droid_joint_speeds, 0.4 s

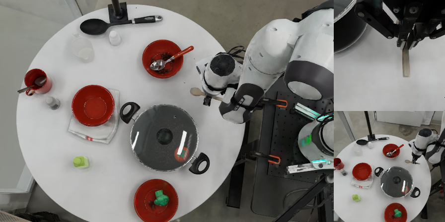R joints -19 32 0 -147 -7 180 -5, 393 -122 84, 0 0 -100, -12 -99 0, 11. Camera 500 254 1437, 3 -21 -98, -98 -18 1

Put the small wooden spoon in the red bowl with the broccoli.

[0.02, -0.42, 0.08, -0.12, 0.06, -0.35, 0.08, 1.00]
